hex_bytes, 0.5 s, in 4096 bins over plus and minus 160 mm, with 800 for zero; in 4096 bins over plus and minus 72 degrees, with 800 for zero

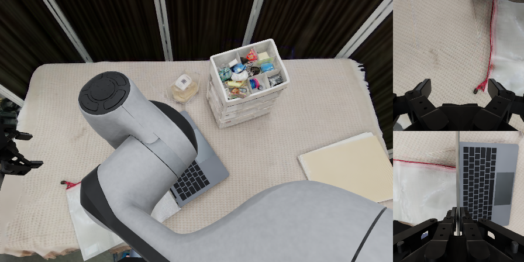R -125 591 146, -2 100 -1, 84 2 54, 6. L -460 640 170, 29 94 18, 53 0 -85, 85. Camera 831, 0 94 34, 100 0 0

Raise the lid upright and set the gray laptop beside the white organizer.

6038707F37FC80EA56FEB800800800800800800000
